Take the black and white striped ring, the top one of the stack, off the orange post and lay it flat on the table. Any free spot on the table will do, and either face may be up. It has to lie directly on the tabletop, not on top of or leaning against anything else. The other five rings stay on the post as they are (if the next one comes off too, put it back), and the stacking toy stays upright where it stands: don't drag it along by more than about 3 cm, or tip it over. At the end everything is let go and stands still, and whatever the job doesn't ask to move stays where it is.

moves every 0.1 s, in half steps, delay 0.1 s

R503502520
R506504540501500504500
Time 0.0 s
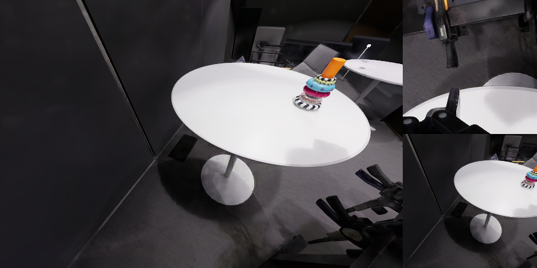C546 R611512288527596490407524473088e657410201

R508508582503500508500
R514510619504498510500
R520512650503498511500
R519514667501498513500
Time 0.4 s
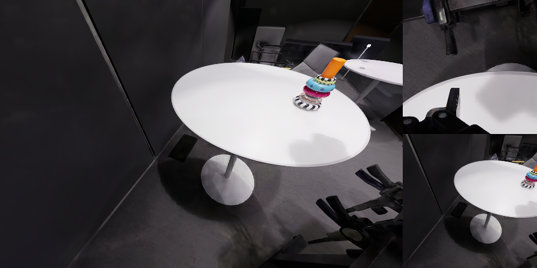C546 R612513298523597493406520474088e656409206

R519518678501496513500
R518520682501496513500
R517522684503496511500
R517522684503496511500
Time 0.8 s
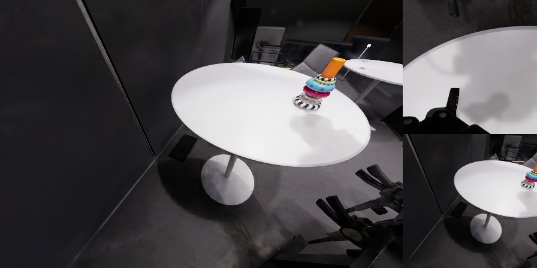C546 R615515321515599495404513475088e650406221

R515524685503496511500
R515524685503494511500
R515526685501494513500
R514528684503496514500
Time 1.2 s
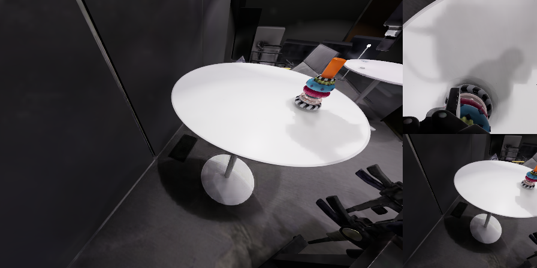C546 R618518346509600498404508474088e646407241

R508528667501496516500
R505526650501498516500
R501522617500498511500
R500516591501498510500
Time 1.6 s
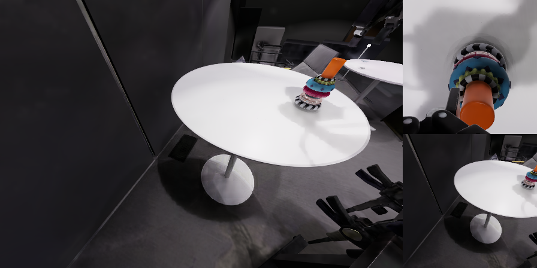C546 R621522368503600500404503474088e644412258

R496510558500496506500
R494504534500496506500
R496498518
R497498511
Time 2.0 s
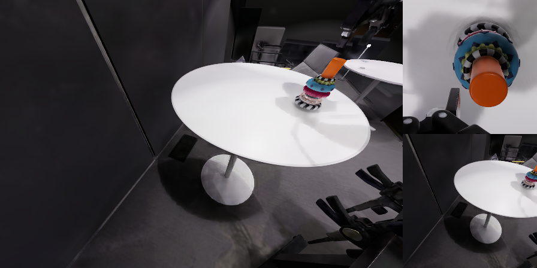C546 R621524376502600501404502473088e643415265

R497498508
R499498507
R500500506
R501502504
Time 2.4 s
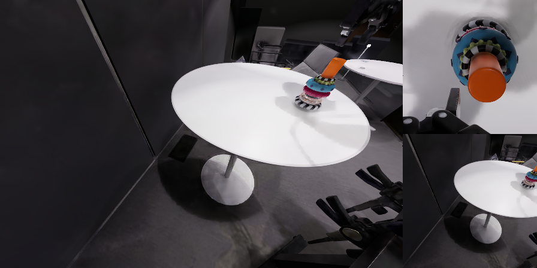C546 R620523376501600501404501472088e643415265

hold
hold
hold
R499498496
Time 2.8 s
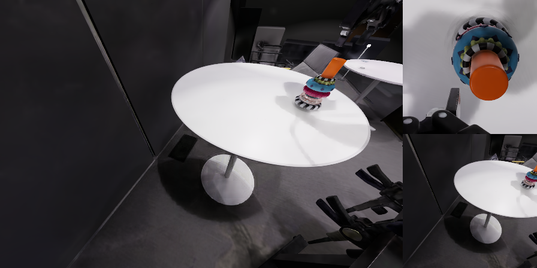C546 R621524377500600501404500472088e643415266

R499498496
R499498496
R499498496
R499498496
R499498496
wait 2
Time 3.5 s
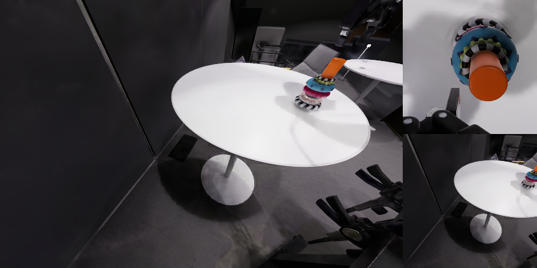C546 R620524377500600500404500472088e643416266

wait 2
R511506506
R521514513
R524528516
R525544517
R517556517
R510562518
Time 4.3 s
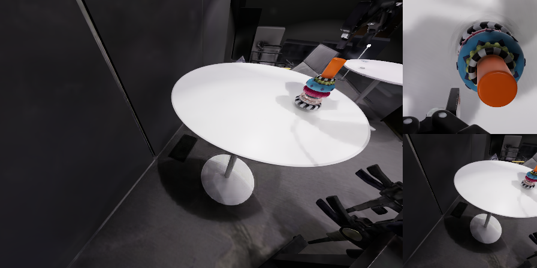C546 R623526377500600499404500472088e643416268

R506578520
R504586518
R504586516
R504570510
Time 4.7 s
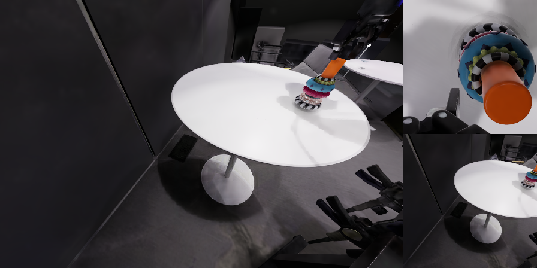C546 R623535378500600498404500472088e643419272

R506558508506500500490
R504548507506500500490
R504542507507500501492
R504540507507500501500
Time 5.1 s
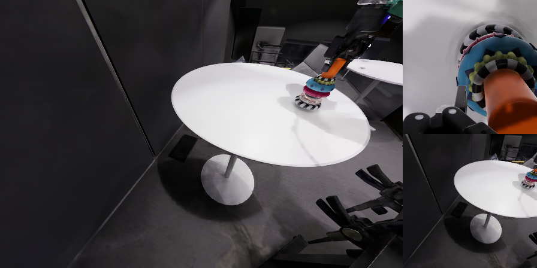C546 R623543379500600497404500473078e642422276

R504534504507500501500
R504530504506500500500
R504528504506500500500
R504528504506500500500
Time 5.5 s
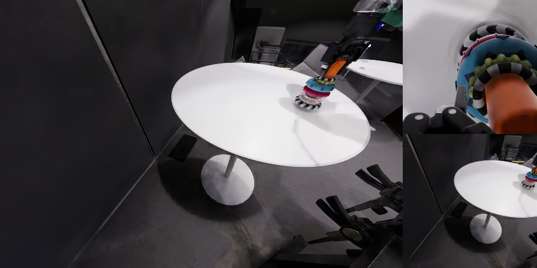C546 R623547379500600497404499473078e642423277

R504528504507500501500
R504528504507500501500
R504524504506500500500
R506518503506500500500
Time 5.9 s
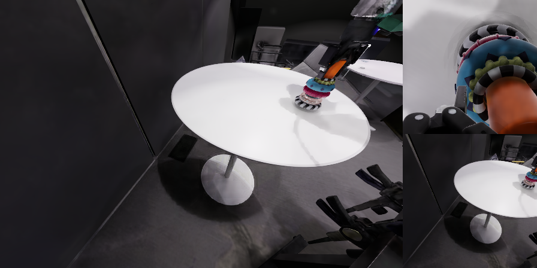C546 R623549379500600498404499473078e642424278

R506516503506500500472
R506516503506500500472
R506516503506500500475
R506516503506500500485
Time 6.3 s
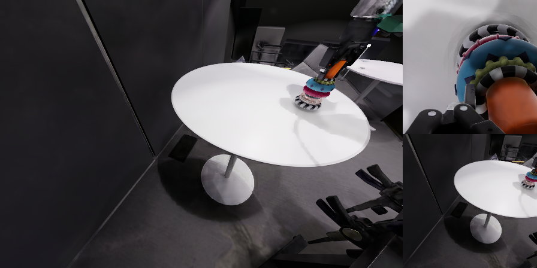C546 R623549379500600498404499473063e642424278

R503516500506498500490
R503516497503498500490
R504516496503498500490
R503516494
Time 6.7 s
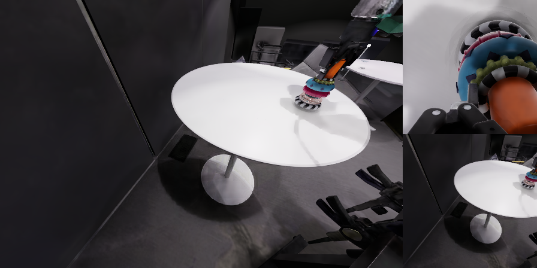C546 R624549380500600499404500473060e642424278

R503516494
R503516494
R503516494
R503516494
R503516494
R503516494
R503516494
R503516494
R503516494
R503516494
R503516494
R503486497
R501456499
R501422499
R501390499
R503366494
R503358492
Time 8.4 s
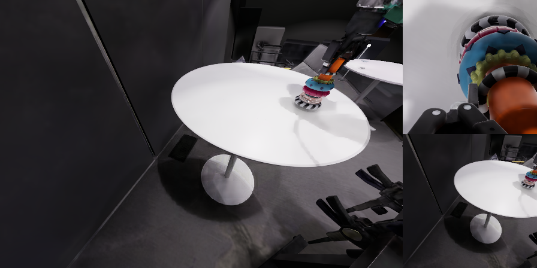C546 R623542381500600501404500473060e642421275

R504392490
R504434490
R506470492
R506490492
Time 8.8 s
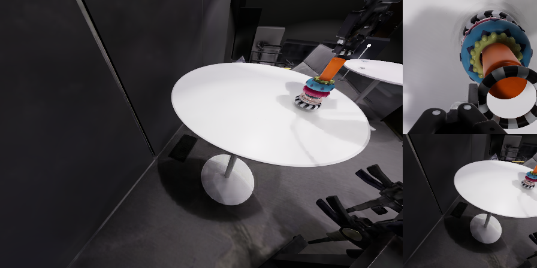C546 R623527381499600502404500473060e643417269

R504494493
R506494494
R504494496
R504492499
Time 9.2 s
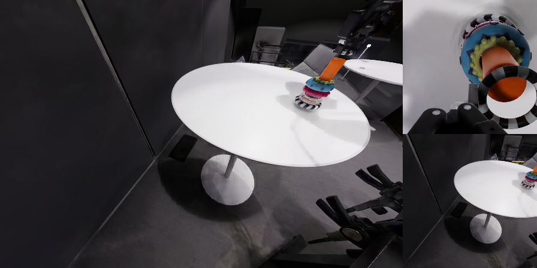C546 R623527380500600501404500472060e643417269

R501492501
R501494501
R501496501
hold
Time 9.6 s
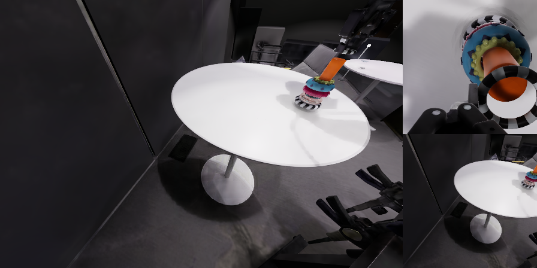C546 R624527380500600500404500472060e644417269

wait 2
R504498482
R510496465
R520496429
R530496397
R536512369
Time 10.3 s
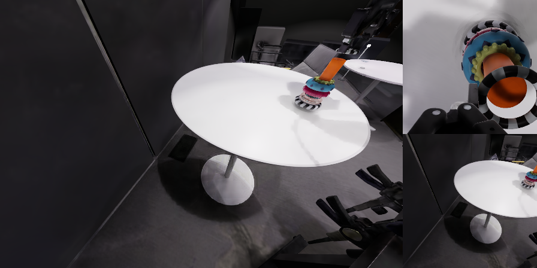C546 R625526377500600499404500472060e644416266

R540526356
R536562366507500501490
R531592381507500501490
R523620410507500501490
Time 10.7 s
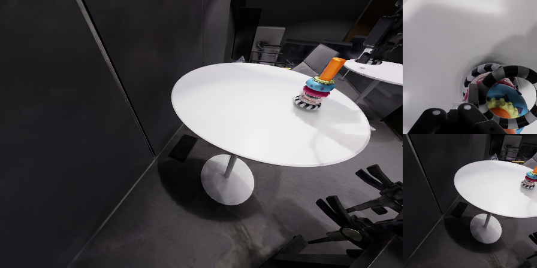C546 R630531359501600497404500472060e646411256

R517636432507500501490
R510646456507500501490
R507650473507502501490
R504656487507502501490
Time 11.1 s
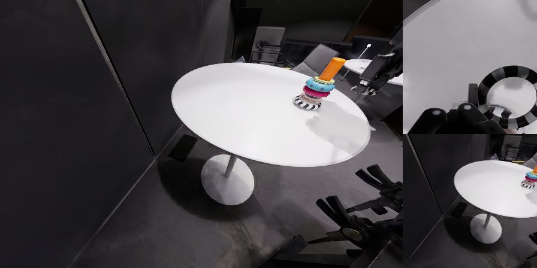C546 R633549348501600498404500472060e646411257

R503658497506502503490
R500638503
R500616506
R496582510
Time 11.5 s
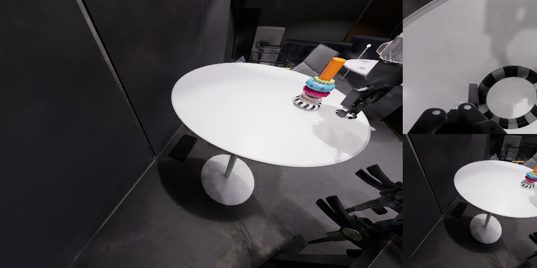C546 R634570345501600498404500472060e644418270

R493554516507500501490
R493532518507500501490
R491520517507500501490
R491512514506500503490
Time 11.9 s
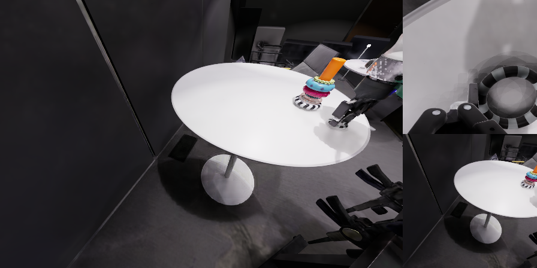C546 R634579345501600498404500472060e643422277

R493508513506500503490
R491508511
R491508511
R493508510
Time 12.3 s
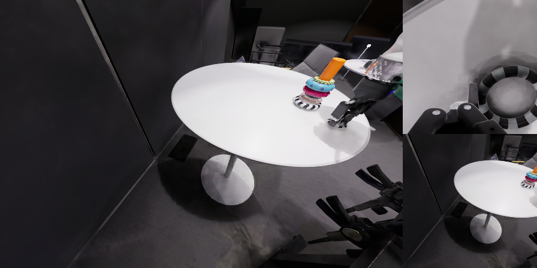C546 R634579346501600498404500472060e643423278

R494508508
R496506504
R499506501
R499506499
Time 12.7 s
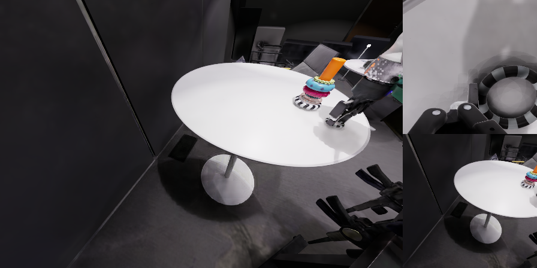C546 R633580347500600500404500472060e643423278

R500504497
R500504497499500499518
R500504497499500499518
R500504497499500499517
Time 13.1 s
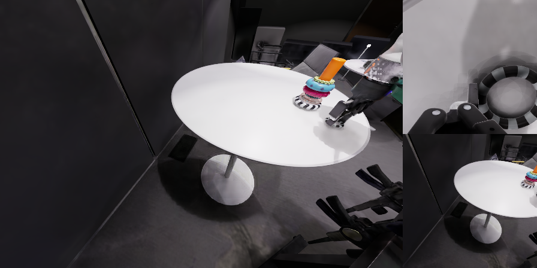C546 R633580347500600500404500472065e643423278

R500500500500500500508
R499494504
R499492504
R500492503
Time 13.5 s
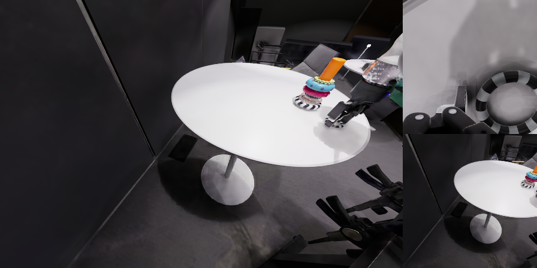C546 R633581347500600500404500472078e643424279

R500492500
R500494497
R500494497
R500494497
R500464497
R500434497
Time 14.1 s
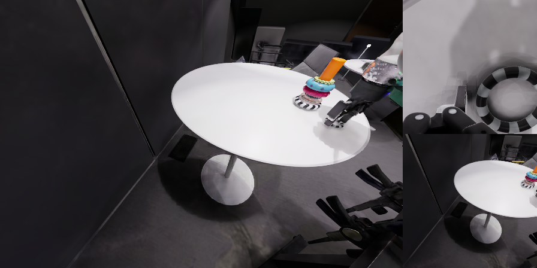C546 R633581347500600500404500472078e643424278

R500398494
R503372486
R504398479
R506432472
